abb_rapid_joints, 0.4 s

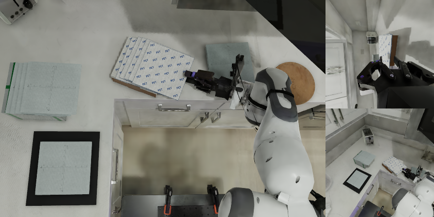R joints -14 23 -6 -116 85 99 132, 634 35 90, 38 90 -20, -8 -18 -98, 46. Camera 299 193 990, 23 -7 -97, -2 -100 6
MoveAbsJ [-14.2,23.1,-6.2,-115.6,84.7,99.2,131.8], vmax, fine, tool0;
g_MoveTo 45.9;

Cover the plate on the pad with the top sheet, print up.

MoveAbsJ [-13.8,22.3,-6.1,-116.8,84.8,100.3,130.9], vmax, fine, tool0;
g_MoveTo 46.4;
